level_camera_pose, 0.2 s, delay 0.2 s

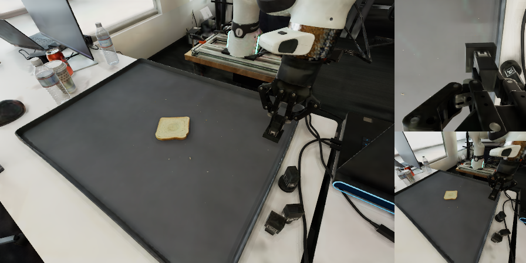R 176 343 338, -13 98 -16, 80 1 -60, 20. Camera 463, -5 73 69, 100 6 0
R544586335487598484580501440020

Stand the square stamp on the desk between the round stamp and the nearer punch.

R534588317496598479598500481000
